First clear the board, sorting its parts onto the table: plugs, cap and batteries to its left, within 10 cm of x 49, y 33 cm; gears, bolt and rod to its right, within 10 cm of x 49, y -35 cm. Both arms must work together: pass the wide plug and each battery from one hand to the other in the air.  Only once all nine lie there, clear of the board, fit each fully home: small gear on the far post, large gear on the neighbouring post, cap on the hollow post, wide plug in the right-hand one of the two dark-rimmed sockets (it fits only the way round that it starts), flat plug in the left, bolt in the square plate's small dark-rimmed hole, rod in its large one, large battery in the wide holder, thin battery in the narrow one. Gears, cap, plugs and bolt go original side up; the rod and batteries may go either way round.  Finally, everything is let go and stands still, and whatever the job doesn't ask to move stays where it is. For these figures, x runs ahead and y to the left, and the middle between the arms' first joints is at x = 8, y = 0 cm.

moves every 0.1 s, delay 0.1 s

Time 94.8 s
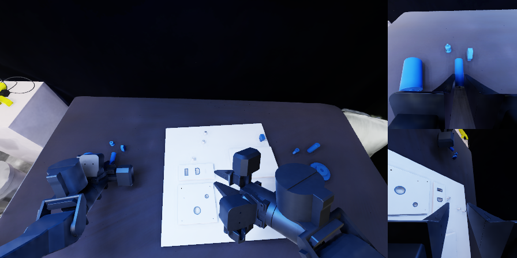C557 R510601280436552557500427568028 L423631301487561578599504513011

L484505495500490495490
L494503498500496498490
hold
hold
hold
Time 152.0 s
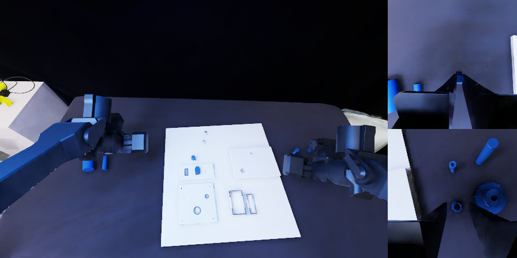C557 R585629296508592539598500480035 L441625314498592540600500504006

L565504484498499499494
L575504477
L577503471
L572504466
L561502465501498500494
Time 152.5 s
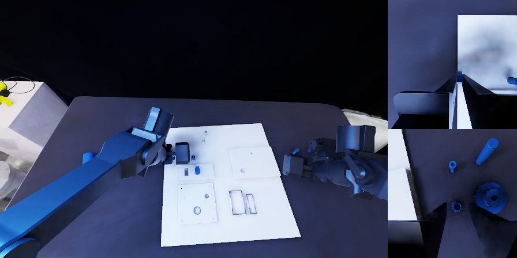C557 R585629296508592539598500480035 L477626303498592539600500505006

L546501470
L527500481
L510500492
hold
hold
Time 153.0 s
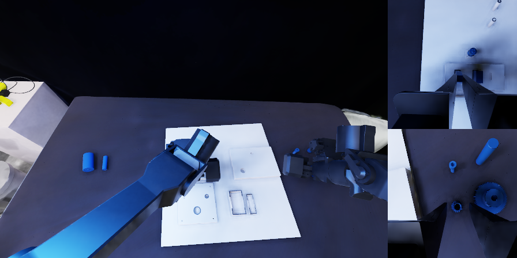C557 R585629296508592539598500480035 L490627294497592540600500507006

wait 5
L500502500
L500503499
L499504499
L500505500
L500504500
L500504500
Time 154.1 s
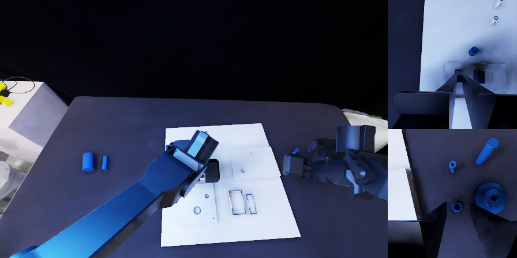C557 R585629296508592539598500480035 L490628294497592540600500507006

L500504500
L500504500
L500505499
L500506499
L499505500
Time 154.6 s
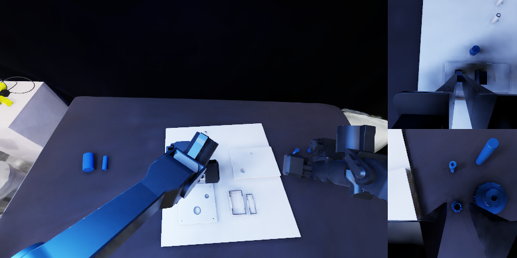C557 R585629296508592539598500480035 L490630294497591540600500507006

L499505500
L500504500
L500502500
L500502499
L500502499
